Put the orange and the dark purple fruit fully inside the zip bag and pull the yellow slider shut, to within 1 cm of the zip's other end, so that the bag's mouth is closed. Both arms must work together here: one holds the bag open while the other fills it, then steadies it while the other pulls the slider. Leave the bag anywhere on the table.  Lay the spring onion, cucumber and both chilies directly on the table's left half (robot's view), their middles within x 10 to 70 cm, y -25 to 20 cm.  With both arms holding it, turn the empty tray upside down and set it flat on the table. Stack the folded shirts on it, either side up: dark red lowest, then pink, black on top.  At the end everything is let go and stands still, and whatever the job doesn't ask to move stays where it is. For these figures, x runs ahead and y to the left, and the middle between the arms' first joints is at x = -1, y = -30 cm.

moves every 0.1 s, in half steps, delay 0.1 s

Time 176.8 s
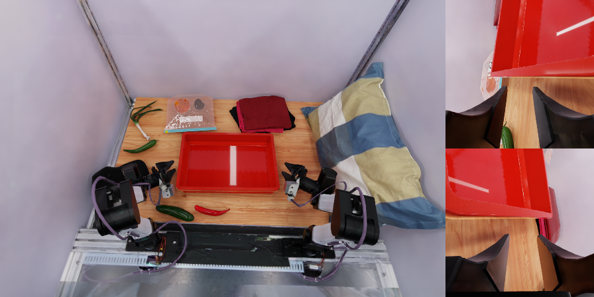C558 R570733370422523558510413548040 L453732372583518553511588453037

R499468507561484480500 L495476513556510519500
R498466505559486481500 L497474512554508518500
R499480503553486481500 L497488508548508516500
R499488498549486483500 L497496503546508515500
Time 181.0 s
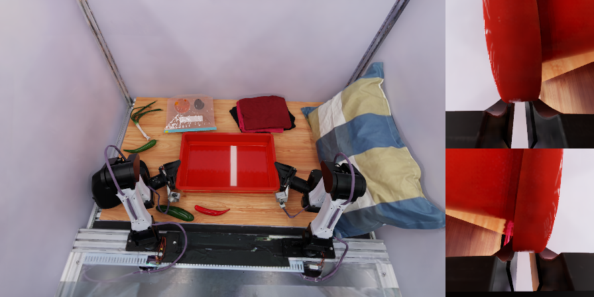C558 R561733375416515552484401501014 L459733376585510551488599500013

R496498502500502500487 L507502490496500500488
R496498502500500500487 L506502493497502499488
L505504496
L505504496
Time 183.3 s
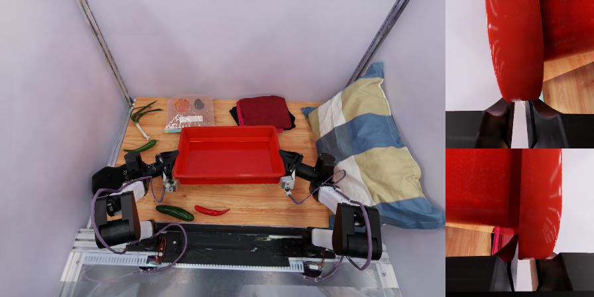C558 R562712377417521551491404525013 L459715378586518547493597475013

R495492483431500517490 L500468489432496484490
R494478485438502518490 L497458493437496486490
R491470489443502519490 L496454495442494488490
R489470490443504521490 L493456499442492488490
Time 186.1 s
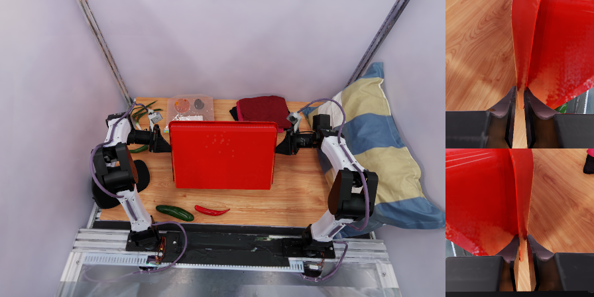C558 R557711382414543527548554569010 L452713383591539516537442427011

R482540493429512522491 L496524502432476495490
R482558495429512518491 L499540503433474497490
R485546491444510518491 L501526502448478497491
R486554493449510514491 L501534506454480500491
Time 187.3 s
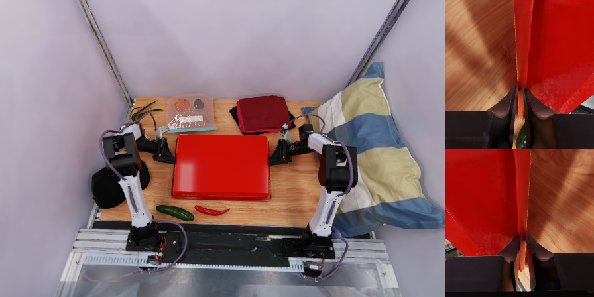C558 R557741382417555510556581515009 L451742383585552503552416482010

R487544499476504506491 L502534510482492504491
R485522500488500507492 L502516514493496503491
R485510505496498511492 L501506517
R485512505499498512492 L501508517
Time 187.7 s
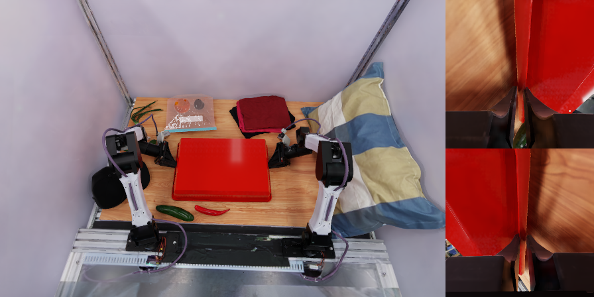C558 R557748382419559506559581504009 L451748382585553500553415495010

R484508503500498511514 L501506517505498502514
R484506503501498513511 L501502517508500503510
R484504503503496512510 L501500517508500503509
R476498495498496516500 L503500516508502503500
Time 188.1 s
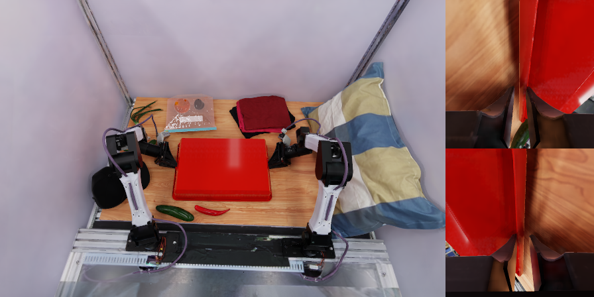C558 R558750383421560507561579503017 L451749382585553500553415497017

R476498495498496516500 L501500517510502502500
R476498495498496516500 L501500517510502502500
R487496495498496516500 L483498516510502502500
R499494494498496516500 L464494518510502502500
R506484493498496516500 L462464517510502502500
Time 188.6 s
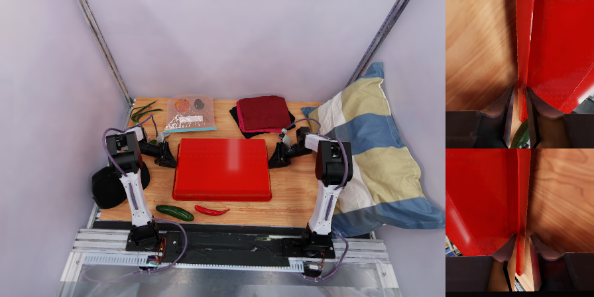C558 R558749383420560507560580504017 L451749382585553499553415498017

R512478493498496514500 L459436516511500504500
R516476493495498513500 L462416512511500506500
R518486492496500511500 L465422509509498505500
R524470490495500509500 L464390507511498506500
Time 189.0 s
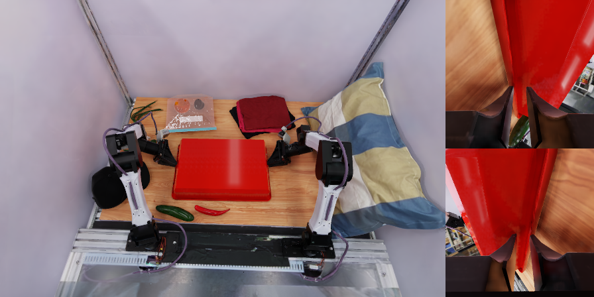C558 R557746384418557506557582506018 L450745383586552497552414498019

R528452490496500506500 L462360508514498507500
R528456494 L463372510517498508500
R524466496 L465400509519498509500
R518480492 L470440500514498507500
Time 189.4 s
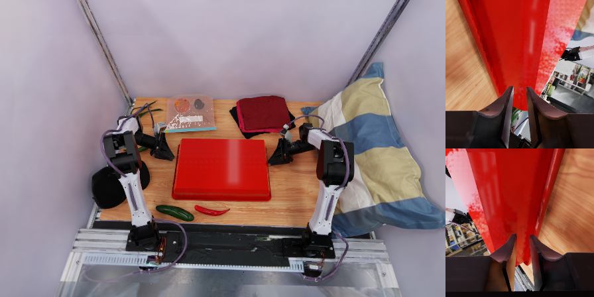C558 R559741384417556505556583505018 L449732384586551497551414498019

R516490493 L471468499510498507500
R517492495 L471474504512498508500
R516492497 L470476507515498509500
R514494498 L473478508515500509500
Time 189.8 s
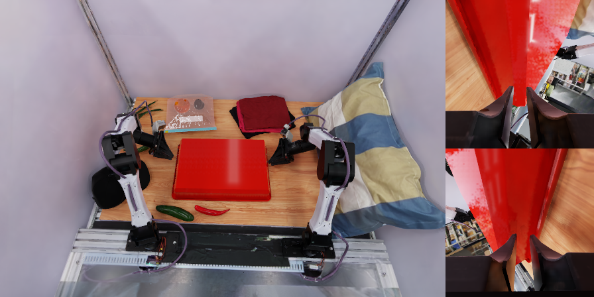C558 R559740383417555504555583504018 L449729383586551497551414499019

R509494500 L479480507513500510500
R502496499 L488488503510502507500
L497498497502502505500
L498508496
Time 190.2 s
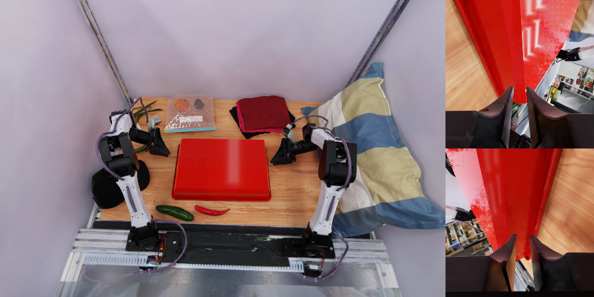C558 R561739382416554505555584505018 L446726385585553502553416493019

L498510496
L501508497
L502506499
L502506499
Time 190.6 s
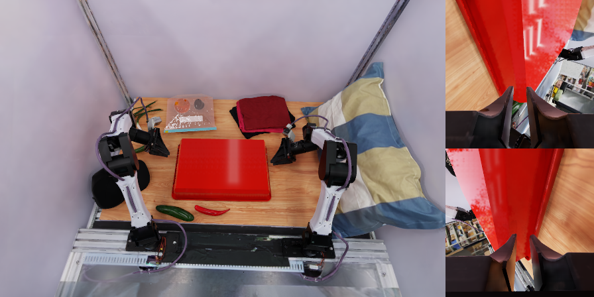C558 R561739383416554505554584505018 L445726385584555501555416493019

L502506499
L502506499
L502506499
L502504499
R500492511509492490500 L502506499
R502482519518482481500 L502506499
R502472530527472473500 L502504499
R501472528530466465500
R500480520529462461500
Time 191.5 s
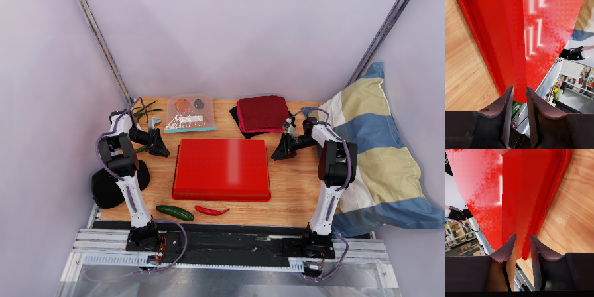C558 R561734387419558506558580517018 L445726384584555501555417493019

R504490514525462458500
R509496516525462458500
R511500519525462458500
R511510521523462457500
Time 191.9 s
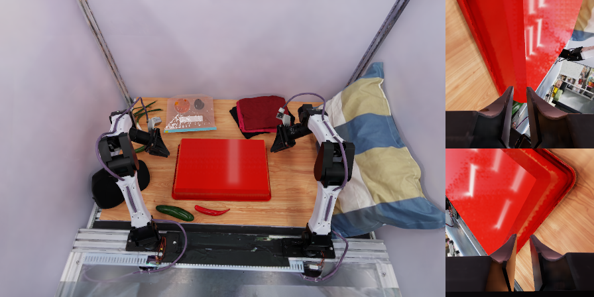C558 R560727393428569505565565541018 L445726384584555501555417493019

R512518523520464456500
R512532527520464456500
R515540528519464454500
R516544532519464454500
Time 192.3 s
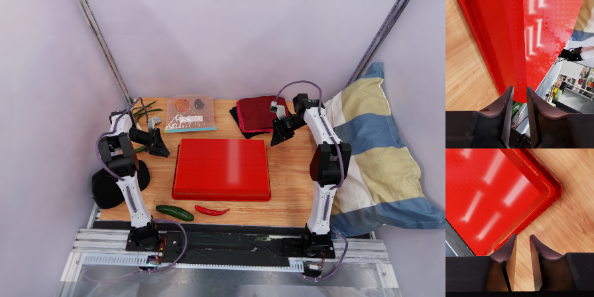C558 R560723397439579507565545561018 L445726384584555501555416493019

R516542537522464455500
R516542541524464455500
R515542544524464455500
R515542548526464454500
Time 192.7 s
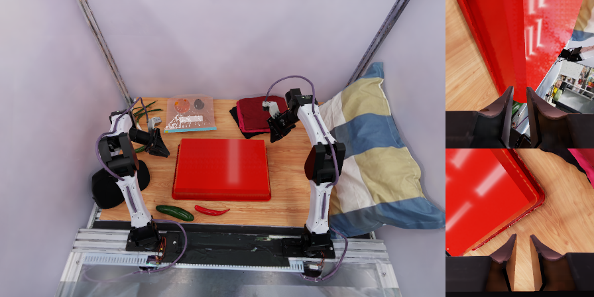C558 R560723403451587510560525576018 L445726384584555501555416493019

R516542552526464454500
R517542554526464454500
R515540559530464454500
R515540563533464455500
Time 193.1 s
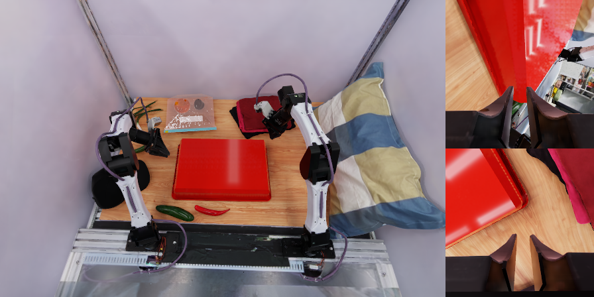C558 R560723408464592515548505588018 L445726384584555501555416493019

R512540567534464454500
R512544567534464454505
R513548564533466455505
R513548564533466455508
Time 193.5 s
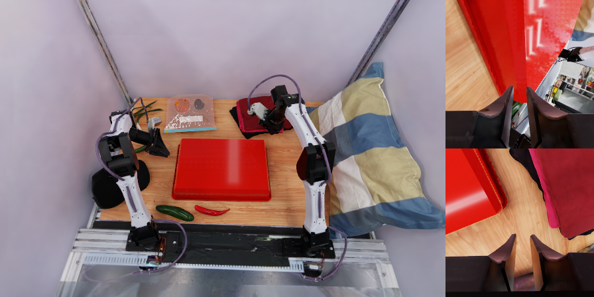C558 R560725415475594524531484594021 L445726384584555501555416493019

R512542567537466455505
R511534569540466456509
R508528568542464457506
R507514571542470462507
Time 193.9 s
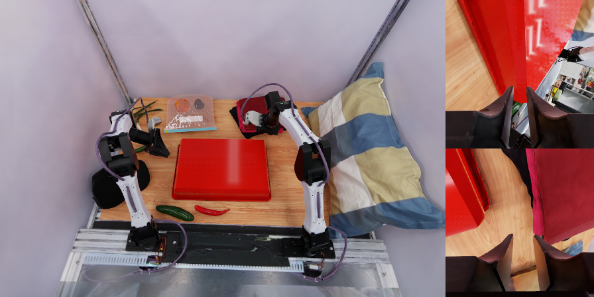C558 R561733421486594532511470595030 L445727384584555501555416493019

R505504572540474467500
R504492559533484477500
R505500550525490482500
R504512540516496486500
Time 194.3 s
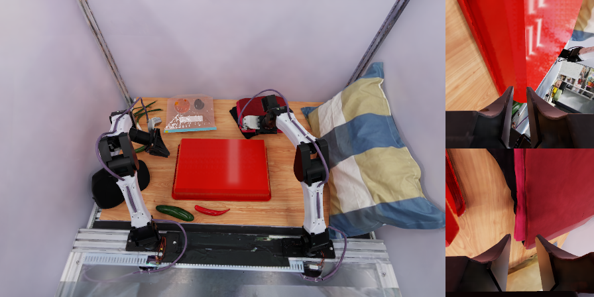C558 R561735428491590543495457590035 L445727384584555501555416493019

R506520533510500489500
R505524526507502490500
R506530528507502490500
R507534530505502491500
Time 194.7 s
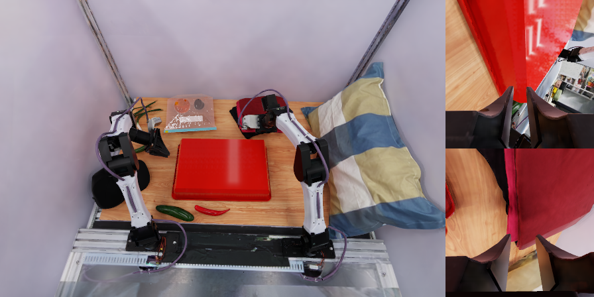C558 R561734430491588546492454588035 L445726384584555501554416493019

R506540533505504491500
R506540534505504491500
R507538532505504491500
R510532528505504491500
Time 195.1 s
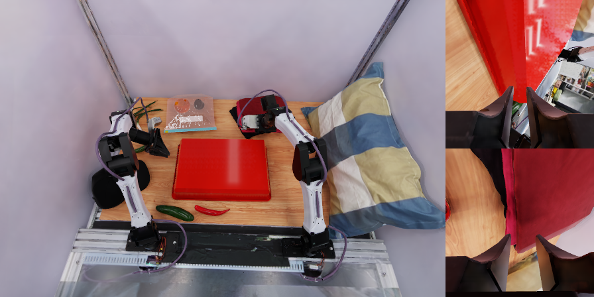C558 R561736432491588546491454588035 L445726384584554501554416493019

R510528524505504491500
R510524524505504491500
R511524521505506491500
R511524521505506491500
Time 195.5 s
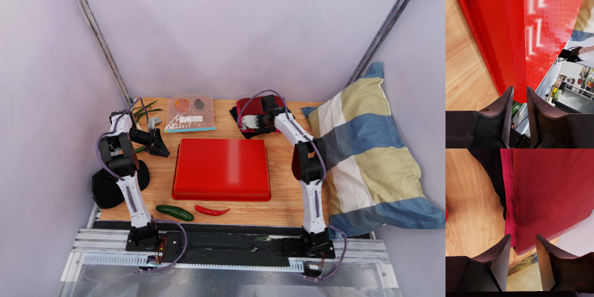C558 R560736433490588546491453588035 L445726384584554501554416493019

R513528519505506491500
R510526518503504492500
R507516512502504495500
R505504507
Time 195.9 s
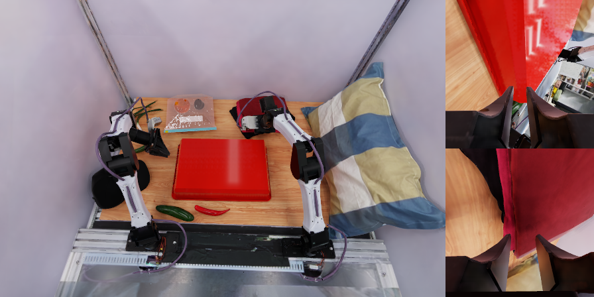C558 R562740434494588546491453588035 L445726384584554501554416493019

R502492504
R499490503
R498490501
R497492499
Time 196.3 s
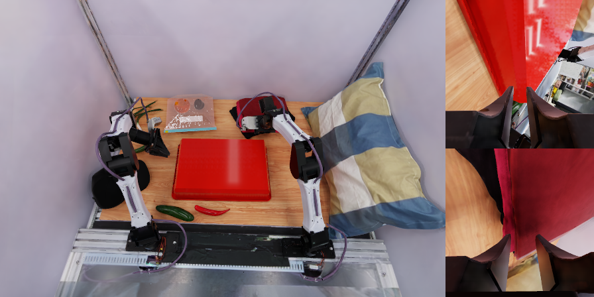C558 R562741435495588547491453588035 L445726384584554501554416493019

R497494499
R498496496
R499496498
R499496498
R499496498
R499496498
R501498497
hold
R500498496
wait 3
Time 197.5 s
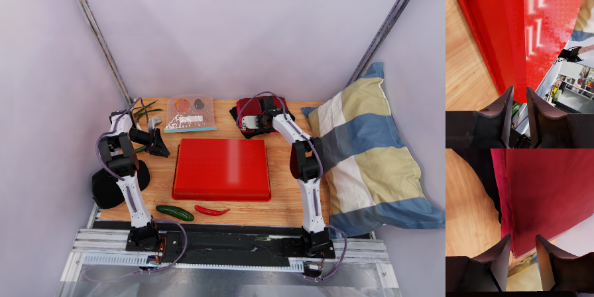C558 R562740436495588548491452587035 L445726384584554501554416493019

hold
hold
hold
R499500503502500499486
R498504505502500499486
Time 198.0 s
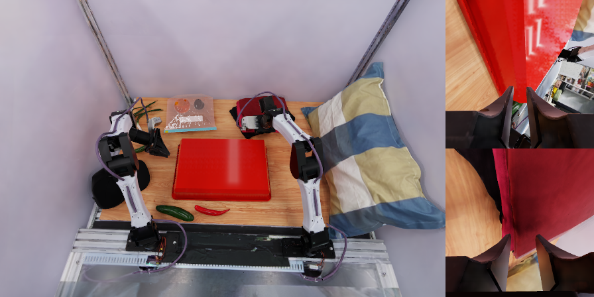C558 R562740435495588547491453588034 L445726384584554501554416493019

R498508505502500499478
R498510505502500499487
R498510505502500499481
R498510505500500500489
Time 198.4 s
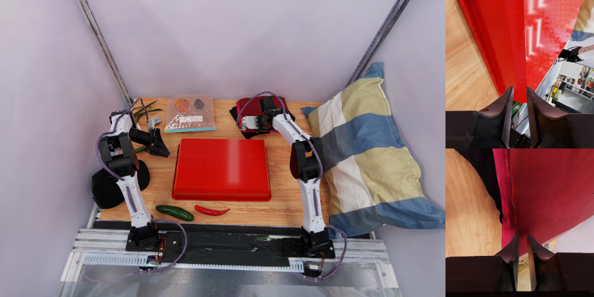C558 R562740435495588547491453588010 L445726384584554501554416493019

R498510505500500500491
R498510505502500499491
R498510505502500499491
R499482503507500501491
R498452501512498501491
R495410493519498503491
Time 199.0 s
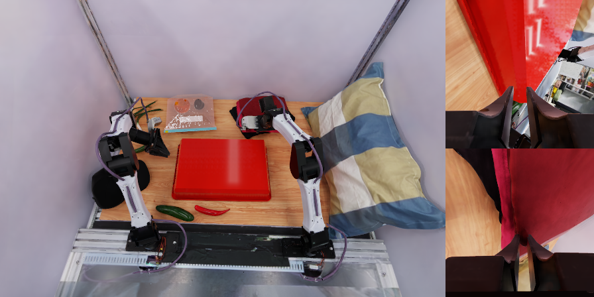C558 R562740436495588548491452587009 L445726384584554501554416493019

R494368485525498502491
R489334481530500504491
R483322477532500503491
R476332471531500502491
